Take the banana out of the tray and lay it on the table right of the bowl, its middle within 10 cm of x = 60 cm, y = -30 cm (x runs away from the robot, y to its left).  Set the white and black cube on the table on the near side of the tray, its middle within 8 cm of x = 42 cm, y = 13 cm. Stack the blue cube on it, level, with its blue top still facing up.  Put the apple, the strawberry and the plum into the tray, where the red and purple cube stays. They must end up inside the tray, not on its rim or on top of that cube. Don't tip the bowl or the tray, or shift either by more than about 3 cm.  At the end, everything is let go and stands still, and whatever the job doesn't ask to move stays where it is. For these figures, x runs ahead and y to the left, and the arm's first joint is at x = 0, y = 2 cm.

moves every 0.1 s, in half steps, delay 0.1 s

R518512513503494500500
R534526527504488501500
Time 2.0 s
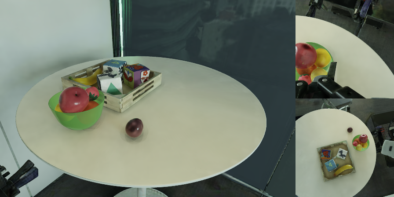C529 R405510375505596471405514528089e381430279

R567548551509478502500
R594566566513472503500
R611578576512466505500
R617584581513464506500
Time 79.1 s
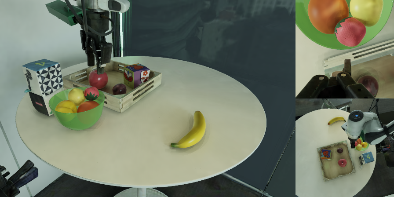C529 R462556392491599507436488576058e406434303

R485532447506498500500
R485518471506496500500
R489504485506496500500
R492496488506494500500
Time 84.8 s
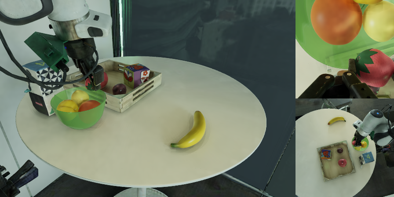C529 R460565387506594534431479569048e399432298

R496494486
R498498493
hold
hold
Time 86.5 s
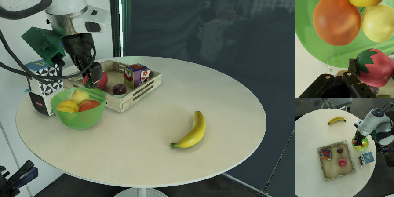C529 R459561388506595531432481571048e398431297

R507448628485514505490
R511462648482516505490
R516480658481518510490
R519494663480518511490
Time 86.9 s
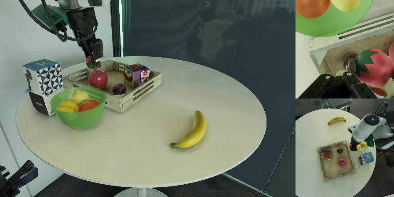C529 R459551406508597522438488577048e402433303

R519502670478518513490
R517508675478518513490
R515520678478518513490
R515532678478518513490
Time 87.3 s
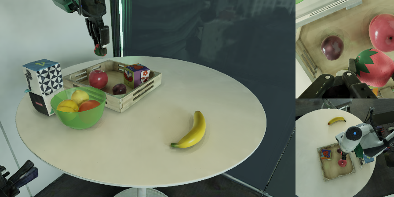C529 R461549427505599511446494584048e413442318

R517566663480516511490
R516598649481514510490
R513634610486508507490
R509658574492504503490
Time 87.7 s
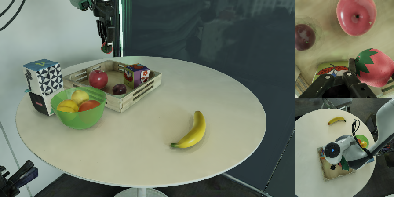C529 R462558446501600502453498588048e422457335

R504654544
R502636531
R500598527
R497570524
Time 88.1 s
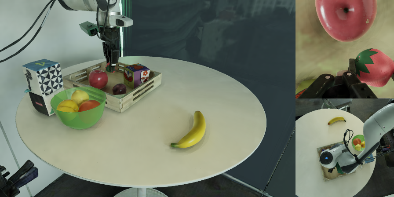C529 R463580449498600499454500589048e427470344

R496544523
R494532522
R496520520
R494516519
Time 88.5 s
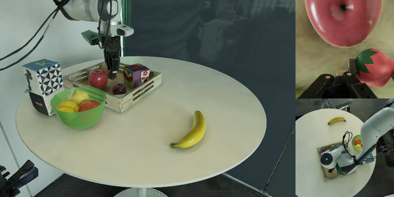C529 R464584450498600499454500589048e427473345

R495514517
R495512517
R495512517
R494514516
R494512513501498498522
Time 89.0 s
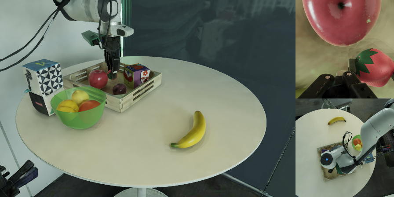C529 R464585451499600499454500589048e427474346

R495510509501498498522
R499504504500500500522
R502500501500500500515
R503496500502500501506
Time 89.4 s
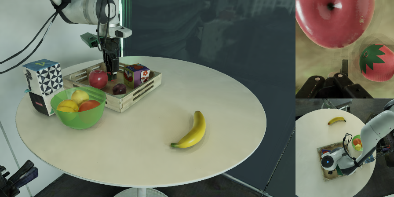C529 R463586452501600500453501588067e426475347

hold
hold
R497498497
R497498497
R497498497
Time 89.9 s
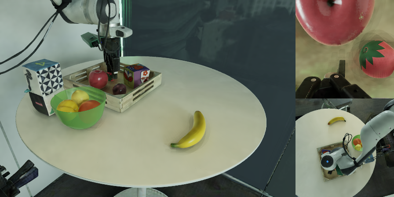C529 R463586452501600500454500589070e426475347

R497498497
R497498497
R497498497
R497498497
R497500497
R497500497
R497500497
R497474497
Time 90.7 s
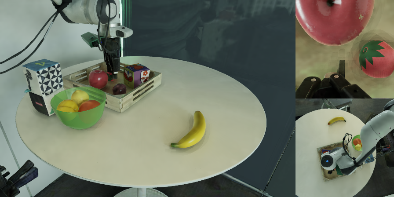C529 R463586452500600500454500589070e426475347

R497448497
R498402496
R497366492
R495340485
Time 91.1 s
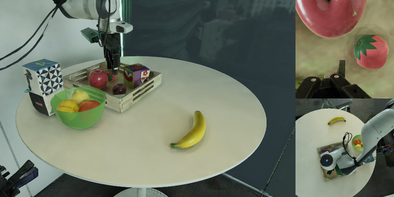C529 R464577454500600503453498588070e425471345

R495330482493500502500
R496348483493500502519
R496372486493500502519
R498424490494500500517
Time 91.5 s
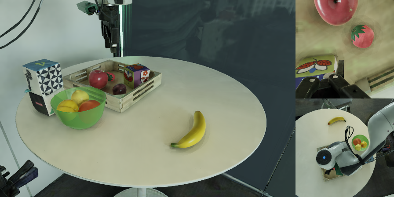C529 R463553453500600502453498588082e422463341

R499466492494500500507
R498494493493500502500
R498504493493500502500
R500504494493500502500
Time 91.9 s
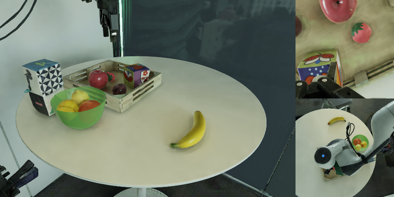C529 R463548452501600502453498588089e421461340

R500502497
hold
R503500505
R502500507
